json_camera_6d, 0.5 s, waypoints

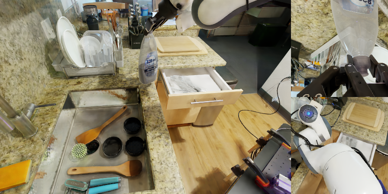R 14 -286 614, -53 26 81, -63 52 -58, 30. Camera 504, 2 -73 -68
{"arm": {"position": [0.014, -0.286, 0.614], "rotation": [0.571, 0.813, 0.113, -0.626, 0.520, -0.581], "gripper": 0.030}}

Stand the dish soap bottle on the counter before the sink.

{"arm": {"position": [0.037, -0.167, 0.484], "rotation": [0.725, 0.550, 0.414, -0.097, 0.677, -0.729], "gripper": 0.000}}
